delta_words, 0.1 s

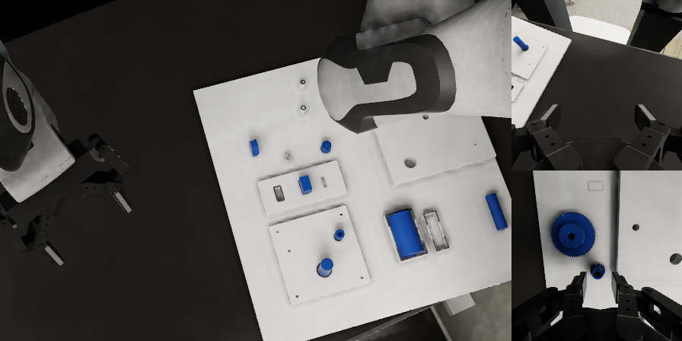R 166 957 428, 0 100 0, 27 1 -96, 31. L -184 828 193, 30 88 -37, -77 0 -64, 85. Camera 1017, 0 95 30, 100 0 0

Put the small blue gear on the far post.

R left 1 down 1 away 1 tipaway 0 L right 0 open 1
